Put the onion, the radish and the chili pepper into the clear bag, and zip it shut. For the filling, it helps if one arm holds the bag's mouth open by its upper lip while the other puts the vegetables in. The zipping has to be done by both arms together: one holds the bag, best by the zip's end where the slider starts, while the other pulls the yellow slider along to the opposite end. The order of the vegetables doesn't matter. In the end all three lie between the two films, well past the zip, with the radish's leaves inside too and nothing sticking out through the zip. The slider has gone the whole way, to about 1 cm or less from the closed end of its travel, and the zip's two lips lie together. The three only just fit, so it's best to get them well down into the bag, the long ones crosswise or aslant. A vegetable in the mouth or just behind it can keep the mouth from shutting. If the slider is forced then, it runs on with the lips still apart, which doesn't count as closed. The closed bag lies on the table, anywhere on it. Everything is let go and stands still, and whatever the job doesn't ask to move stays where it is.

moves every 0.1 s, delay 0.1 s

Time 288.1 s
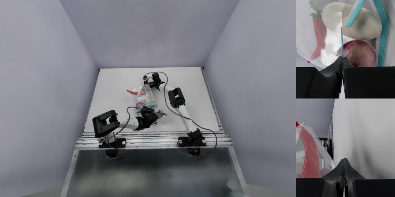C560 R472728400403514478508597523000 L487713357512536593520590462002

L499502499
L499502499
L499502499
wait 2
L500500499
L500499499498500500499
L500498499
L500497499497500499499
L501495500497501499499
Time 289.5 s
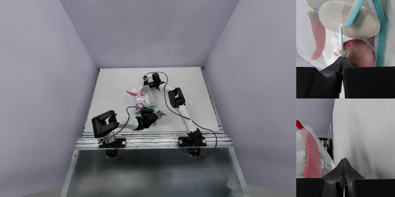C560 R472728400403514478508597523000 L486714356512539591518590460002

L504488502497500496499
L505487502497500495499
L505486502497500495499
L505487503498500495499
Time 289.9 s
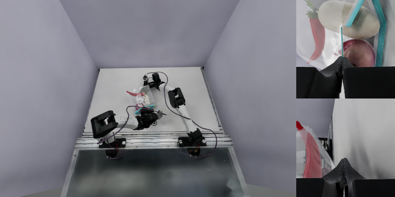C560 R472729400403514478508597523000 L486714355512541590518589457002

L506487503499500495499
L506487504500500495499
L506487504500500495499
L505487504500500495499
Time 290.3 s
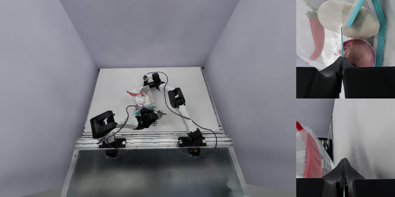C560 R472729400403514478508597523000 L486714355512543590517588456002

L506488504500500494499
L504489504501500495499
L503493504501499496499
L501496503
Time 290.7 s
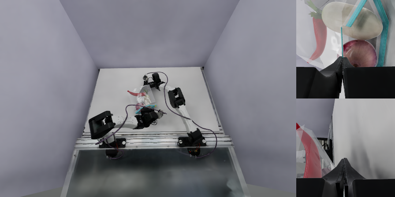C560 R472729400403514478508597523000 L487711355514543589520587455002

L500498502
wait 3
L500499500502500500499
L501498499503500501499
L501498497504500501499
